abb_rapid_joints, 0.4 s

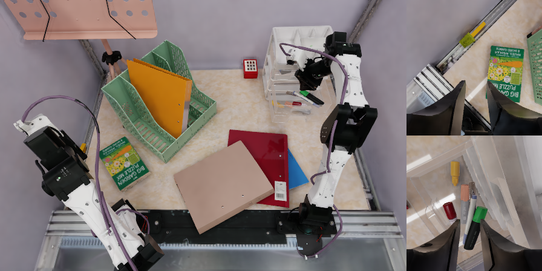R joints -9 125 127 -72 -28 -71, 491 -335 179, 39 41 -82, 87 -45 19, 31. L joints 43 41 67 -61 -2 -1, 139 440 288, 58 57 -58, 70 -71 0, 30. Camera -169 13 937, 50 4 -87, 1 -100 -4
T_ROB_R: MoveAbsJ [-9.2,125.2,127.3,-71.5,-27.7,-71.0], vmax, fine, tool0;
T_ROB_R: g_MoveTo 30.8;
T_ROB_L: MoveAbsJ [42.8,41.2,66.7,-61.2,-1.6,-1.2], vmax, fine, tool0;
T_ROB_L: g_MoveTo 29.9;

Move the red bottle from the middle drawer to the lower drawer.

T_ROB_R: MoveAbsJ [-6.1,130.6,131.9,-81.4,-20.8,-81.0], vmax, fine, tool0;
T_ROB_R: g_MoveTo 30.9;
T_ROB_L: g_MoveTo 29.5;
